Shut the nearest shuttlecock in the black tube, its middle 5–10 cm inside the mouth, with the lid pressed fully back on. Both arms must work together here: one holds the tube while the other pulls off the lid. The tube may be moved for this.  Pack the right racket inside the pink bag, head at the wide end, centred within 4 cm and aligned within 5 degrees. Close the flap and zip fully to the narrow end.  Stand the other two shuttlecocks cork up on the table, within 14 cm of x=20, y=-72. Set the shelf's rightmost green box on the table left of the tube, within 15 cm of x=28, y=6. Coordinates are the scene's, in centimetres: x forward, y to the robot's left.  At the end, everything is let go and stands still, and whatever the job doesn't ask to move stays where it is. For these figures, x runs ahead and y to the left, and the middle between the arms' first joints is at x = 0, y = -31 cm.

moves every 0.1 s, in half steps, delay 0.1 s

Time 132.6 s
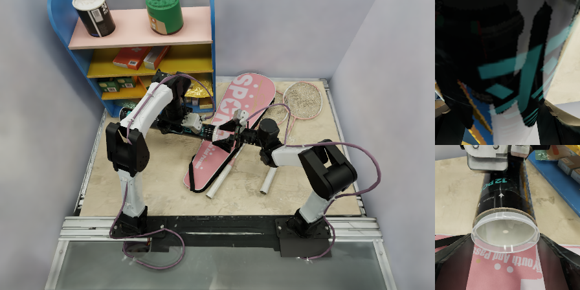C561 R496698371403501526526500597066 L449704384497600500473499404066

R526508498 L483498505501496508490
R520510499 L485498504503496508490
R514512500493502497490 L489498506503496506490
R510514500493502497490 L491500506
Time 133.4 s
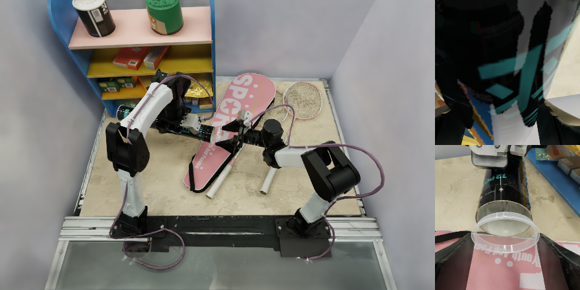C561 R499698370403501525525499597066 L447703384492600501472498404066

R504508499
R500508498
R500508498
R500506500
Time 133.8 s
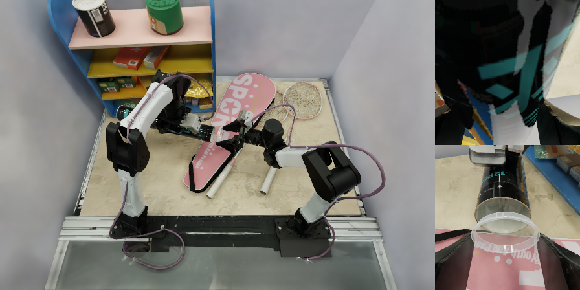C561 R499698370403501526526500597066 L447703384492600501473499404066

hold
hold
hold
hold
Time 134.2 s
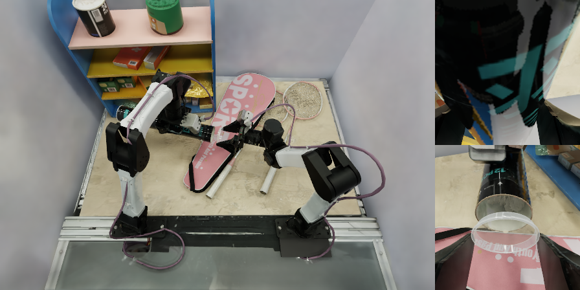C561 R499699370403502526526501597066 L447703384492600501473499404066

hold
R492500501
R486500500
R482500503
R478500503
R474498504
R473498506
R478498512
R482498515
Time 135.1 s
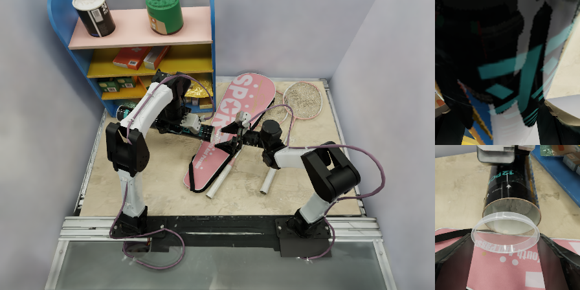C561 R497699368403502524524501597066 L447703384492600501473499404066

R486500516
R486502516
R486502516
R490502514
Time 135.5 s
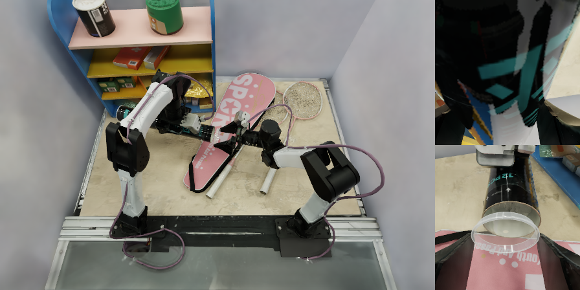C561 R496699369403502525525501597066 L447703384492600501473499404066

R495500509
R499498504
hold
hold
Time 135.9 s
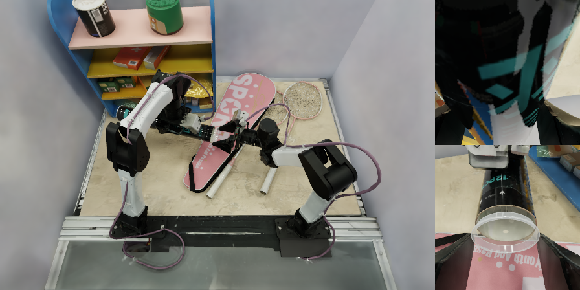C561 R496699370403502526526501597066 L447703384492600501473499404066

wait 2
R496500499
R492500499
R490500500
R488500502
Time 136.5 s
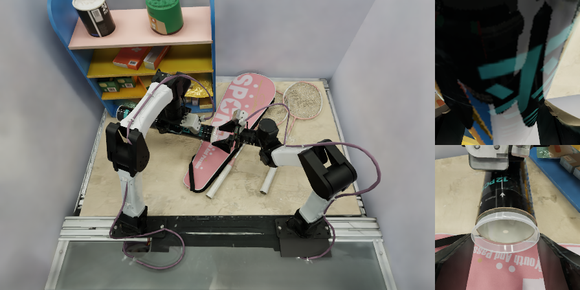C561 R494699370403502525525501597066 L447703384492600501473499404066

R490500504
R490500504
R485498504
R480498503
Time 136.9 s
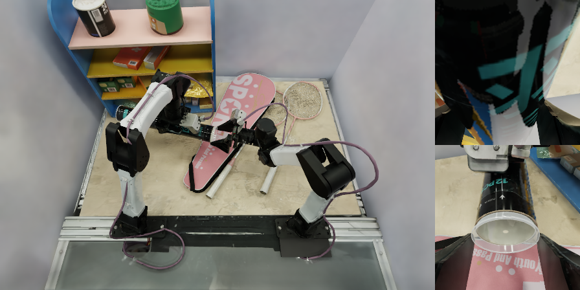C561 R493699371403503526526501597066 L446703384491600501474499403066

R482496503
R482496503 L508502499
R480492501 L512502498
R480488499 L512502498
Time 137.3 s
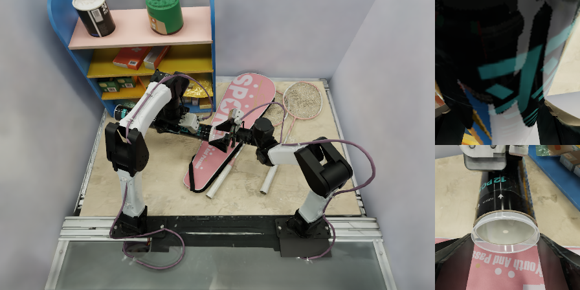C561 R492700372404504527527502596066 L445703384490600501475499403066

R484488499 L510502498
R485488496 L512502498
R487486496505498503490 L514502498
R487486496505498503490 L514504498497500494490
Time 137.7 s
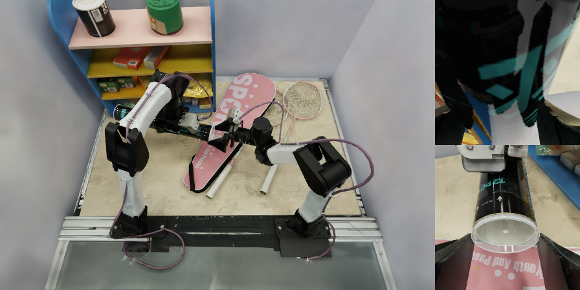C561 R491701372404504527527503596066 L444703384490599501475499403066

R487486496505498503490 L512504498
R487486496505498503490 L512502498
R487486496505498503490 L512502500
R489486496505496503490 L514502500
R489486496505496503490 L514502500
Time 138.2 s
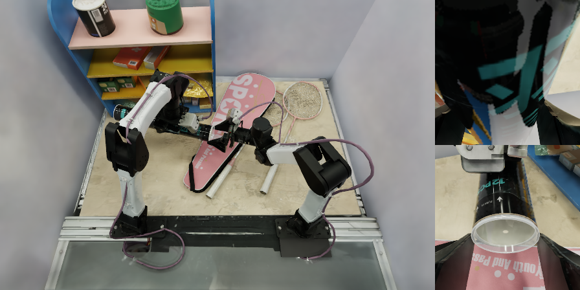C561 R491701372404504528528503596066 L444703384490599501475499403066

R489486496505496503490 L514504500
R489488496505496503490 L514504500499502494490
R489488496505496503490 L514504500499502494490
R489488496505496503490 L514504498499502494490
R489488496505496503490 L514504498497502494490
R491486493505496503490 L514504496497502494490
R491488493505496503490 L514504496497502494490
R491488493505496503490 L514504498497502494490
R491486493505496503490 L517504495497502492490
R491484491507494505490 L521504495497504492490
R490482489507494505490 L527506494496504490490
R492480487507494507490 L531506493496504488490
R492478485507492507490 L535506492496504486490
R492478485507492507490 L539506490496506485490
R492476485513492506490 L539506490496504485490
R492476487519494505490 L539506490496504485490
R492478487525494502490 L539506490496504485490
R492478487529494502490 L539506490496506486490
R492478485535492501490 L537506488496506486490
R492478485538492498490 L537506488494506487490
R491478483536492498490 L537506488494504487490
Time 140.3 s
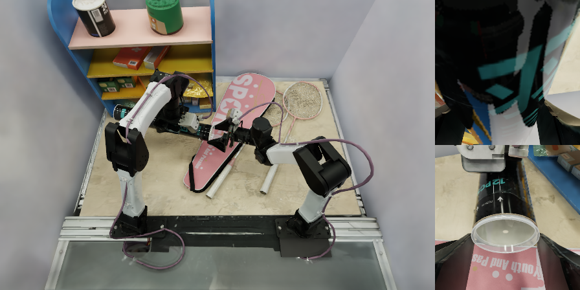C561 R491701373404504528528500596066 L444703385490599502475499403066

R491478483533492501490 L536506486494506487490
R491478481529492502490 L536506486494506487490
R491478479527490502490 L536506486494506487490
R491478479525490502490 L536508486494506487490
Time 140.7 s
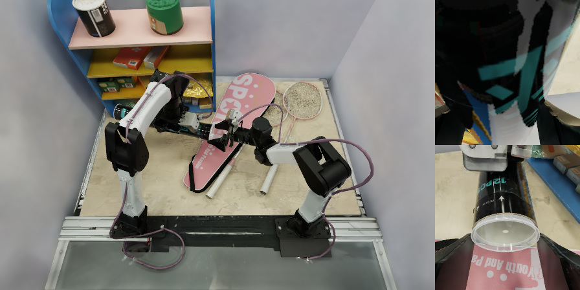C561 R491701374404504529529495596066 L444703385490599503475500403066

R491476479525490502490 L536508484494506487490
R491478479523490502490 L536506484494506487490
R491478479523490502490 L536506484492506487490
R491478479523490502490 L536506484492506487490
R491478479523490502490 L536506484492506487490
R491478479523490502490 L536506484494506487490
R491478479523490502490 L536506484494506487490
R491478479523490502490 L536506484492506487490
R491478479523490502490 L536506484492506487490
R491478479523490502490 L536506484492506487490
R491478481513492506507 L536506484494506487490
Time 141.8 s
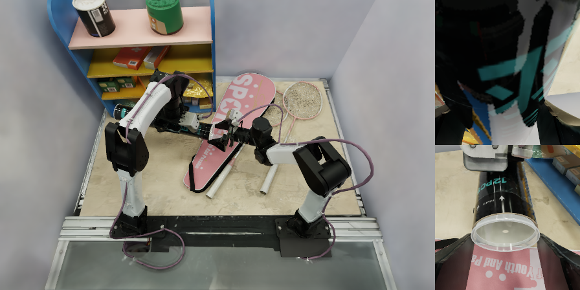C561 R491701374404504529529495596066 L444703385490599503475500403066

R492480485501494508500 L536506484492506487490
R492480485501494508500 L536508484492506487490
R492480485503494508500 L536506484494506487490
R492480485505494507500 L536506486494506487490
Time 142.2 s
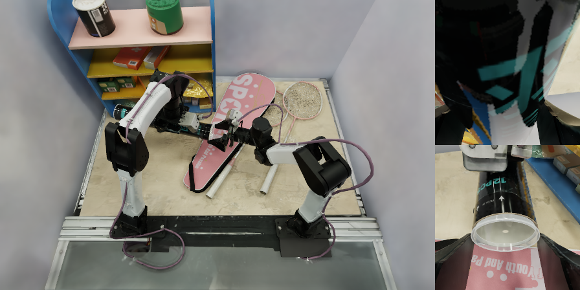C561 R491701374404504529529496596067 L444703385490599503476500403066

R494478485507494507500 L536506486494506487490
R494480485507494507500 L536506486494506487490
R492480485507494507500 L536506486494506487490
R494480485507494507500 L536506486494506487490
R494480485507494507500 L536506486494506487490
R494480485507494507500 L537508488494506487490
R494480485507494507500 L537506488494506487490
R494480485509494507500 L537506488494506487490
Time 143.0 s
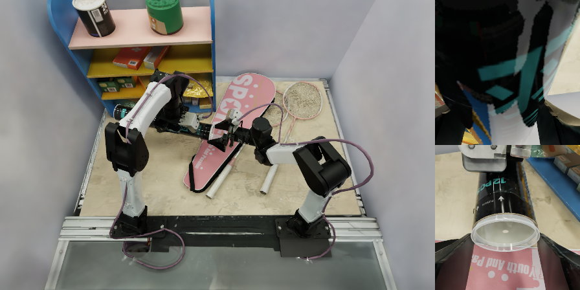C561 R491701373404504529529497596067 L444703385490599502476500403066

R492480485509494507500 L537506488494506487490
R494480485509494507500 L537506488494506487490
R494480485509494507500 L537506488494506487490
R494480485509492507500 L537506488494506487490
R494480485509492507500 L537506488494506487490
R494480485509494507500 L537506488494506487490
R494480487509494507500 L537506488494506487490
R494478487509494507500 L537506488494506487490
R496482488507494505500 L535506488494506487490
R499482492507496505500 L531506489494504489490
R501484496505498505500 L529506489494504489490
R502484500505498505500 L525506490494504491490
R505486503505500505500 L523506492494504491490
R507486505503500504500 L521504493495504493490
R509488509 L517504493497504492490
R512488510503502504500 L515504494497502494490
R512488510 L515504494497502494490
R512488510 L515504494495502495490
R510490511 L515504494495502495490
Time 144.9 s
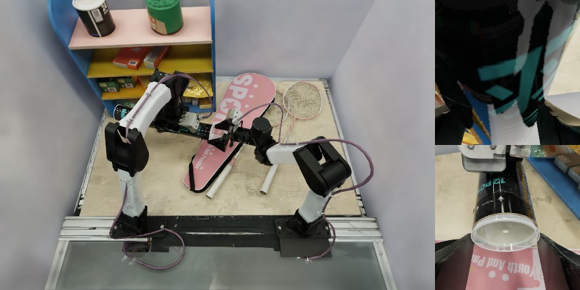C561 R491701373404504529529498596067 L444703385490600502476500403066

R510490511 L515504494497502494490
R510490511 L513504494497502494490
R509490509 L513504494497502494490
R509490509 L511504494497504496490
R507492507 L509502494
R505494505 L507502493
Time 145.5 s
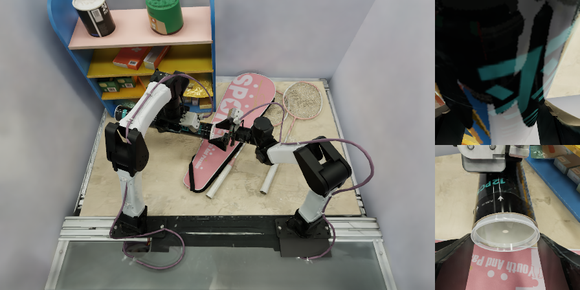C561 R492700374404503528528498596067 L445703385492600503476501403066

R503494506 L505502493
R501494504 L503502491
R501494504 L503502491
R501494504 L503502491496504501490
